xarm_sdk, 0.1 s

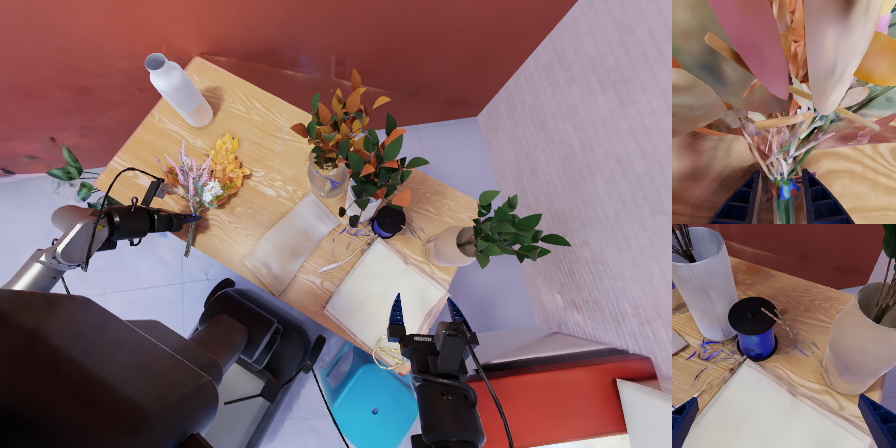R 337 -408 267, 74 33 -59, 41 -91 0, 102. L 241 268 28, 46 -29 -84, 20 -89 42, 25. Camera 290 -219 850, 18 10 -98, 48 -88 0
right.set_servo_cartesian([336.8, -407.6, 267.2, 179.6, -53.9, 24.4])
right.set_gripper_position(850)
left.set_servo_cartesian([241.0, 268.3, 27.8, 153.5, -20.7, 22.8])
left.set_gripper_position(207)

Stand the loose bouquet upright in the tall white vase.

left.set_servo_cartesian([241.3, 268.0, 28.7, 152.9, -20.7, 23.0])
left.set_gripper_position(0)
